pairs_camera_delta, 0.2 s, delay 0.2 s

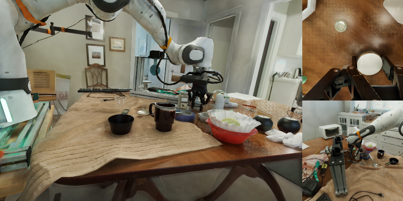R 246 39 794, -2 96 27, -72 -20 66, 42. Camera 210, 8 -97 -22

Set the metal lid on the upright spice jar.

position x=-17 y=-102 z=-30 rotation rx=-2.8 ry=-0.9 rz=+2.8 grip=-39
